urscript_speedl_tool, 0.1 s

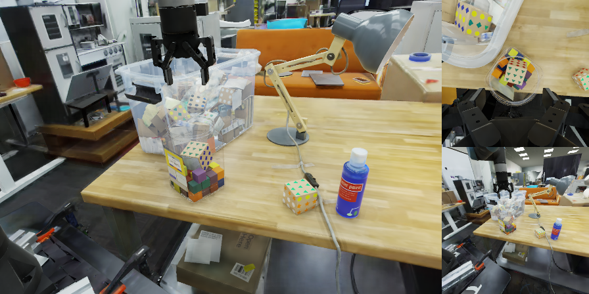R -89 166 631, 1 100 2, 97 -1 -22, 77. Camera 458, -3 48 88, 100 6 0

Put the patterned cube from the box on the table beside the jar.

speedl(in_tool([0.186, -0.042, -0.112, -0.04, 0.09, -0.06]), a=5)
rq_move(22)
